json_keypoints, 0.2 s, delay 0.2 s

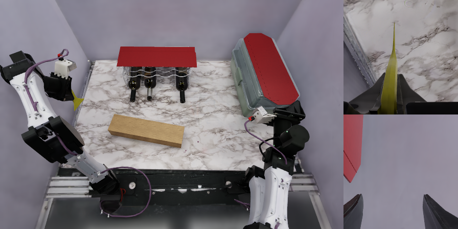R 251 -430 267, 96 -27 3, -3 1 100, 53. L 337 472 228, 49 -22 -84, -41 -91 0, 7. Camera -110 43 852, 49 -1 -87, -1 -100 0
{"right": {"points": [135.1, -398.0, 263.1, 251.9, -430.4, 230.7, 249.5, -429.5, 303.9]}, "left": {"points": [277.3, 498.9, 328.4, 331.0, 459.7, 227.6, 342.1, 484.6, 227.5]}}

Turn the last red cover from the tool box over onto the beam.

{"right": {"points": [137.8, -400.8, 233.3, 254.5, -436.0, 202.9, 250.9, -433.7, 276.8]}, "left": {"points": [277.5, 499.1, 328.5, 332.6, 463.3, 227.6, 340.7, 481.6, 227.5]}}
